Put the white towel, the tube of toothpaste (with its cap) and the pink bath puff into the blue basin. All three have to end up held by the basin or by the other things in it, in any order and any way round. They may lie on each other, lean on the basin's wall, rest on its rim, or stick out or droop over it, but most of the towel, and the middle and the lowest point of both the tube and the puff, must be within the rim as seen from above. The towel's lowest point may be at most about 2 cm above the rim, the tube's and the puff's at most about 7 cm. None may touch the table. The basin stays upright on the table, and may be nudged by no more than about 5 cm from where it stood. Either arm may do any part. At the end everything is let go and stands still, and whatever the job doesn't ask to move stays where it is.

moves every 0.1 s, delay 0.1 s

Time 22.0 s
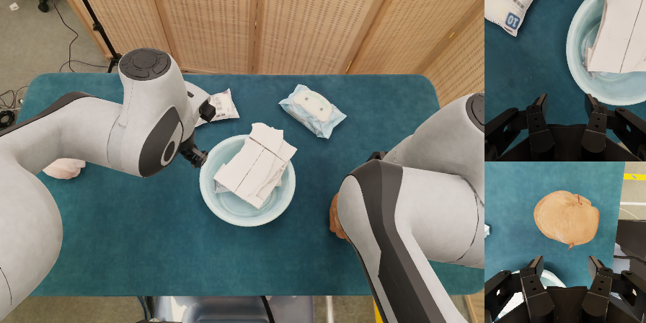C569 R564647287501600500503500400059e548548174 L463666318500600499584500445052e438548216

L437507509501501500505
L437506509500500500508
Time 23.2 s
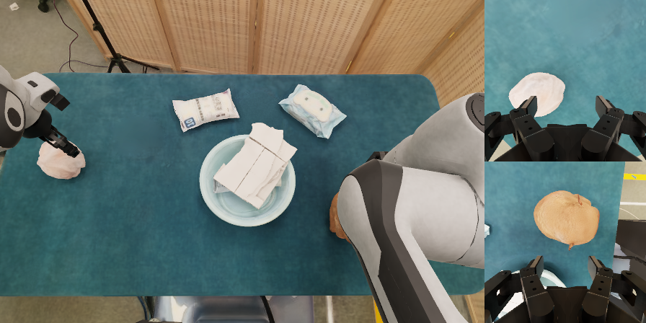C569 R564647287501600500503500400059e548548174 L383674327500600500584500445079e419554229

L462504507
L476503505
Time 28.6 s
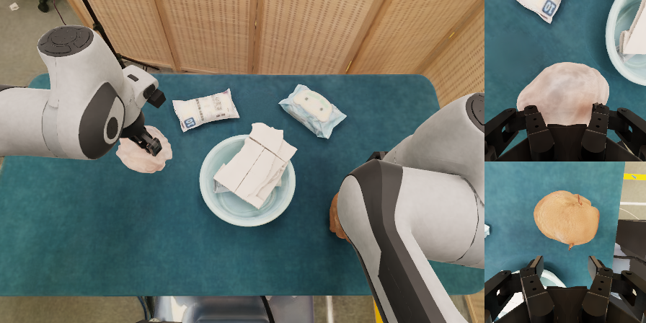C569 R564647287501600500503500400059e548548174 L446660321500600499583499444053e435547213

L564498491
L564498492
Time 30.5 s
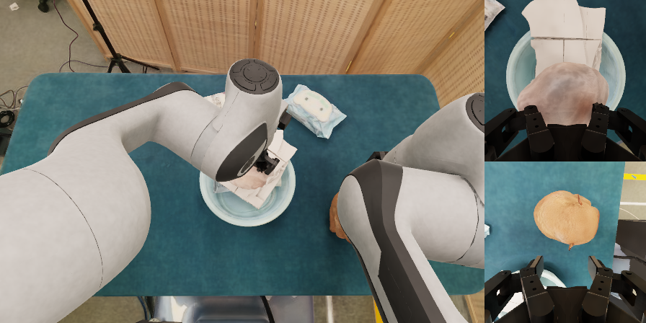C569 R564647287501600500503500400059e548548174 L504667314500600500583499445053e444552226

L501523501
L501523503
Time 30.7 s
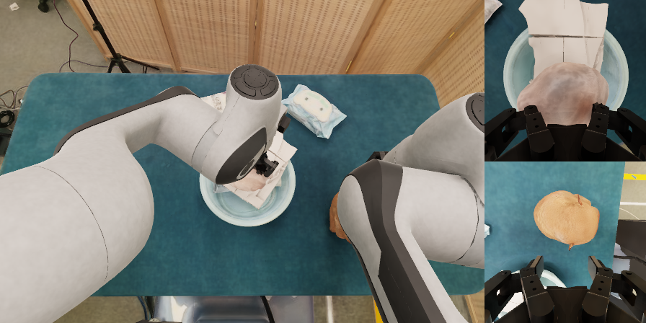C569 R564647287501600500503500400059e548548174 L504671314500600499583499445053e444553227

L501517502
L501515501
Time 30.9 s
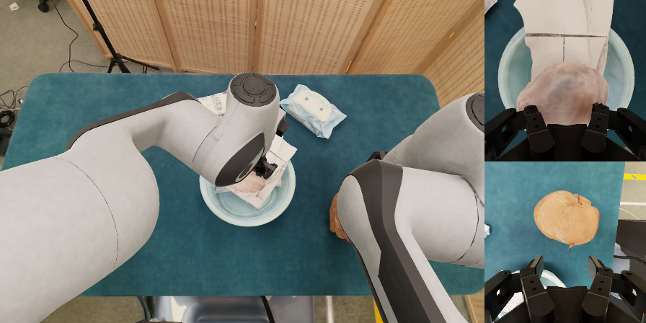C569 R564647287501600500503500400059e548548174 L504675314500600499583499445053e445554230

L501514500
L500514501
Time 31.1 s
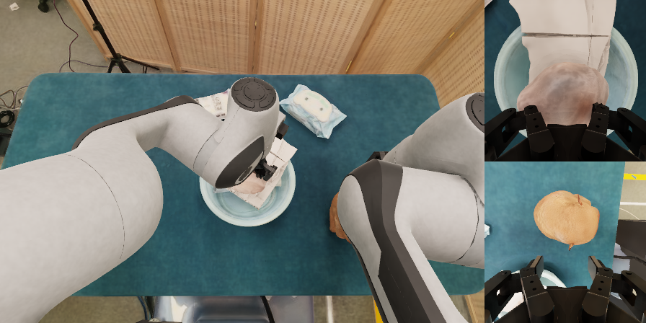C569 R564647287501600500503500400059e548548174 L505678314500600499583499445053e445555232

L500508501
L500504500
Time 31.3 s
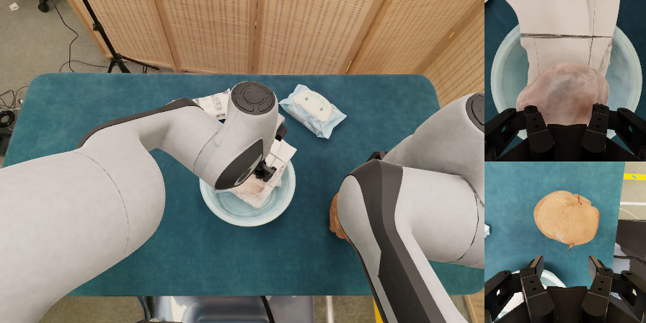C569 R564647287501600500503500400059e548548174 L505680314500600500583500445053e445555233

hold
hold
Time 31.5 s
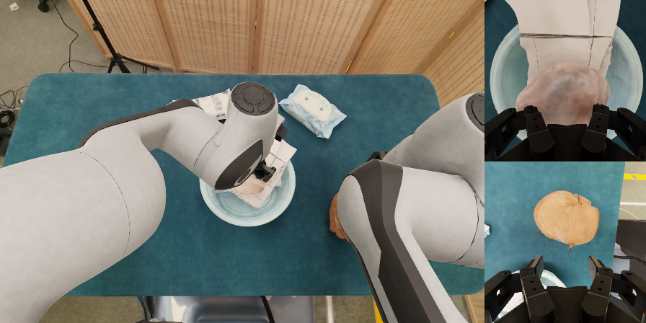C569 R564647287501600500503500400059e548548174 L505681314500600500583500445053e445555233

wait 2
L500501500500500500532
L500500500500500500532
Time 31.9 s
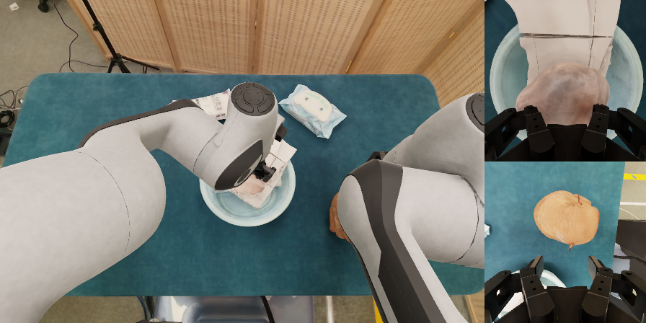C569 R564647287501600500503500400059e548548174 L504681314500600500583500445053e445555233

L500499500500500500532
L500498500500500500524
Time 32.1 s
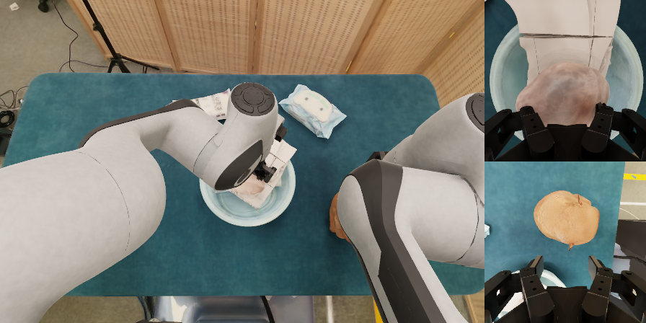C569 R564647287501600500503500400059e548548174 L504681314500600500583500445065e445555233

L501497501500500500516
L501496501500500500508
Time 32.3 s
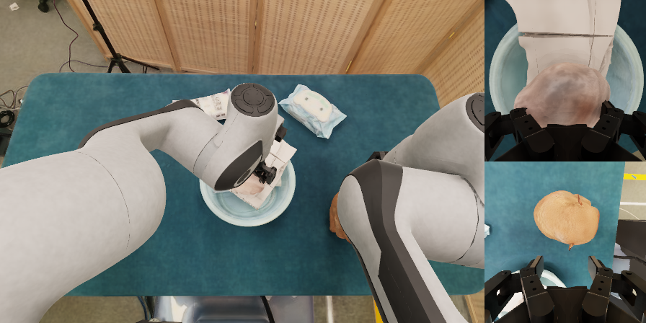C569 R564647287501600500503500400059e548548174 L504681314500600500583500445081e445555233

L501489501
L500481500
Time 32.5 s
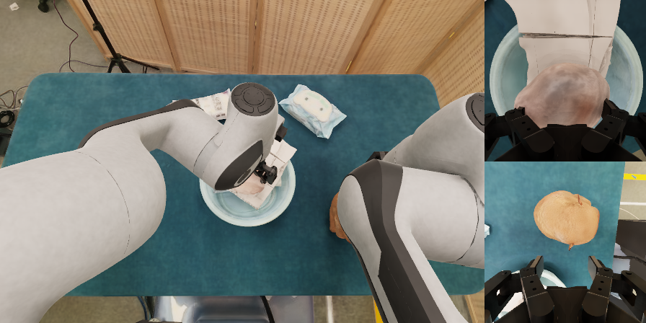C569 R564647287501600500503500400059e548548174 L505680314500600500583500445085e445555233

L500465500
L500456499
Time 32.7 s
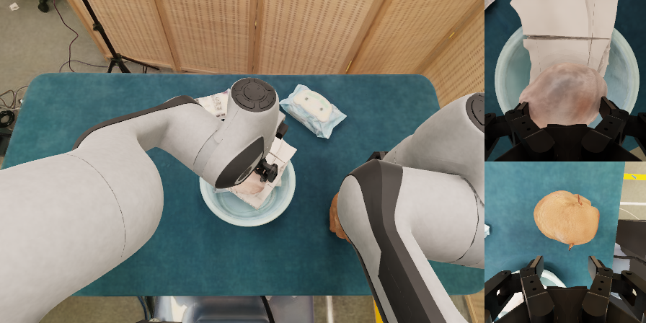C569 R564647287501600500503500400059e548548174 L504676315500600500583500445085e445554230

L487451499
L474453499
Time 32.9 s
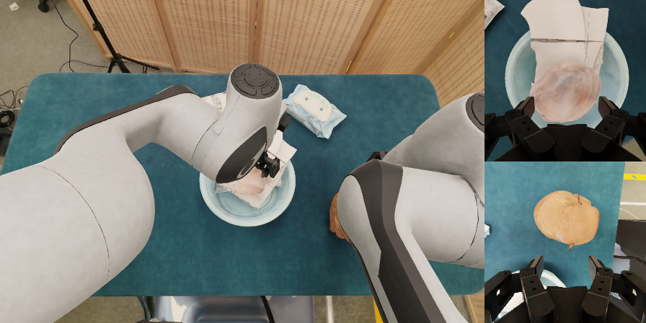C569 R564647287501600500503500400059e548548174 L504667315500600500583500445085e444552225

L460470499
L456486498
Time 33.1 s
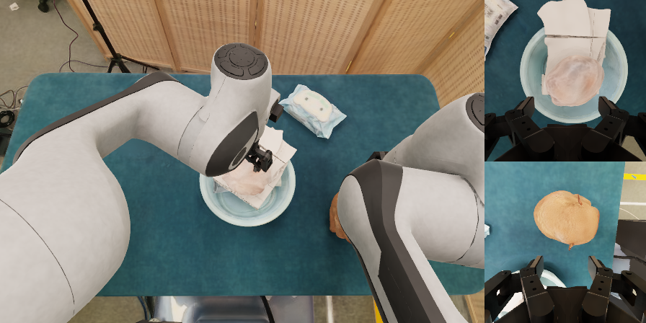C569 R564647287501600500503500400059e548548174 L497658315500600500584500445085e443549219

L462499497
L469498500
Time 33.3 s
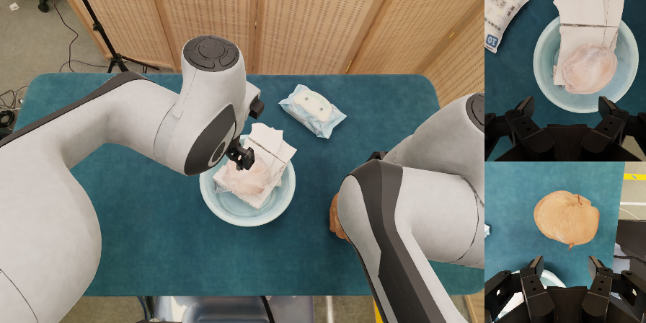C569 R564647287501600500503500400059e548548174 L488656314500600499584500445085e441548214

L481496499
L487497499
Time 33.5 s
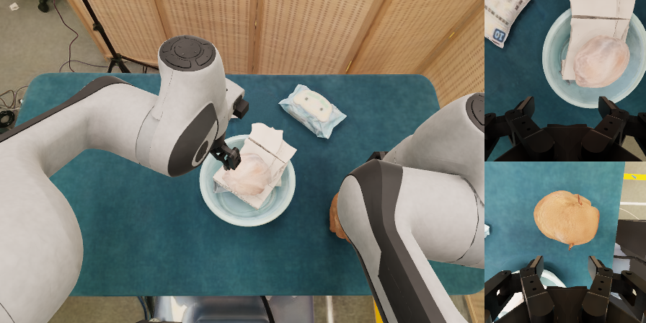C569 R564647287501600500503500400059e548548174 L482656314500600500584500445085e440547212

L495498499
L499498500
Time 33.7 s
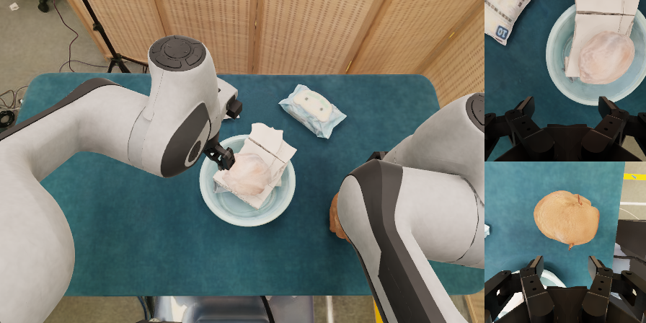C569 R564647287501600500503500400059e548548174 L480656314500600500583500445085e440547211

L501498500
L501498500
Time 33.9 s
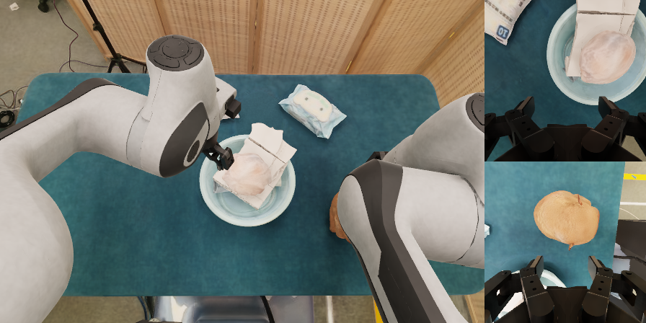C569 R564647287501600500503500400059e548548174 L479656314500600500583500445085e440547211

L501498500
hold
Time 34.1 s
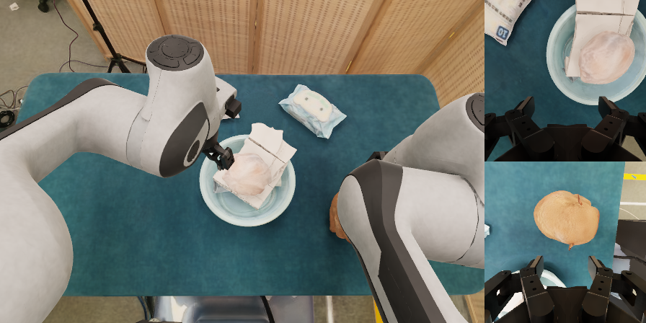C569 R564647287501600500503500400059e548548174 L480656314500600500583500445085e440547211

hold
hold
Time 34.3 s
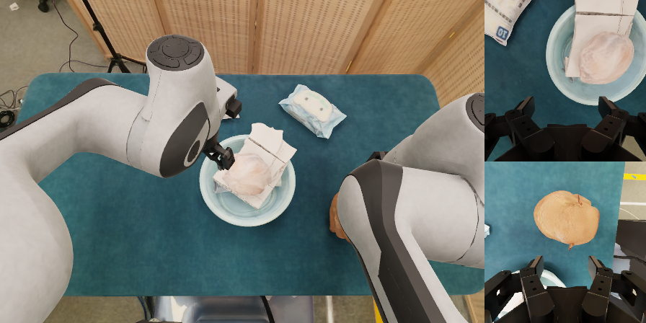C569 R564647287501600500503500400059e548548174 L480656314500600500583500445085e440547211

hold
hold
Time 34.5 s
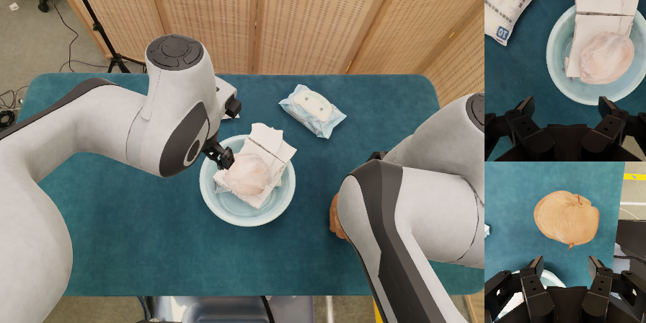C569 R564647287501600500503500400059e548548174 L480656314500600500583500445085e440547211

hold
hold
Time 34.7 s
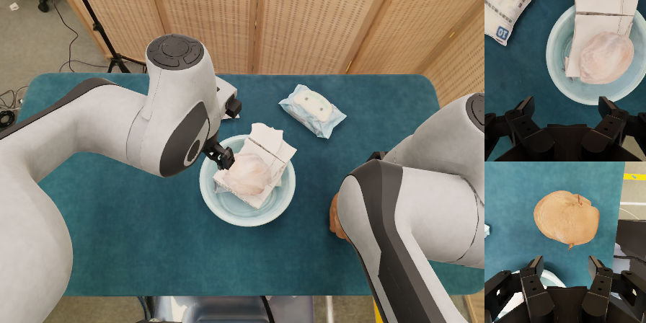C569 R564647287501600500503500400059e548548174 L480655314500600500583500445085e440547211

hold
hold
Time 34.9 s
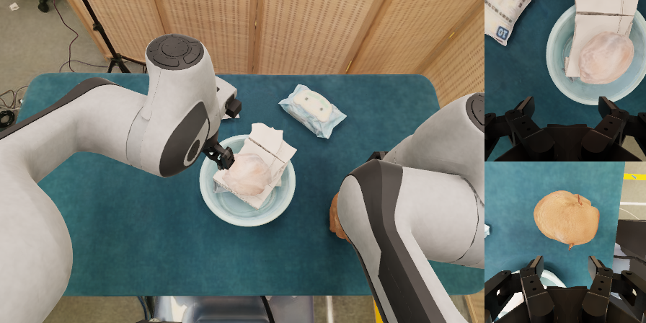C569 R564647287501600500503500400059e548548174 L480655314500600500583500445085e440547211

hold
hold
